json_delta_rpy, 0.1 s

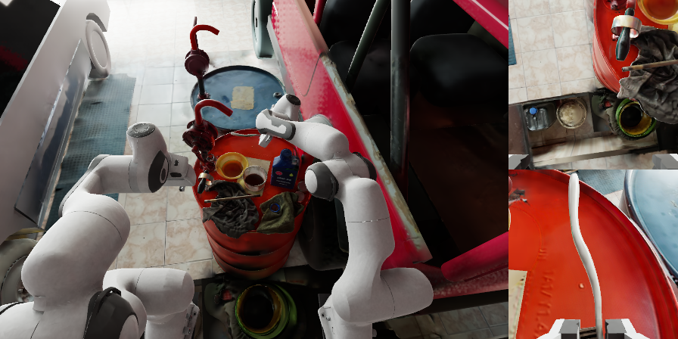R 760 -17 87, 12 40 -91, 97 -23 2, 15. L 330 314 297, -1 0 -100, 1 -100 0, 78. Camera -144 34 1101, 57 -1 -82, 1 -100 2

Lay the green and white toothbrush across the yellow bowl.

{"right": {"grip": 0.00}}
